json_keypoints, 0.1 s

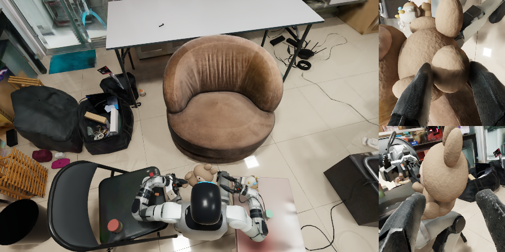R 204 -116 562, 34 93 15, 93 -30 -23, 50. L 191 104 525, 15 -78 -61, -16 58 -80, 29. Camera -171 46 1637, 56 3 -82, 5 -100 -1
{"right": {"points": [163.3, -227.5, 543.1, 171.4, -105.7, 569.6, 235.9, -126.4, 553.6]}, "left": {"points": [173.0, 197.4, 597.8, 187.1, 117.9, 505.7, 195.0, 89.3, 544.6]}}

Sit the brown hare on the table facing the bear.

{"right": {"points": [164.5, -222.6, 545.1, 174.1, -104.1, 583.2, 237.7, -123.7, 565.9]}, "left": {"points": [176.6, 193.9, 603.3, 192.1, 106.3, 522.2, 194.5, 94.3, 538.1]}}
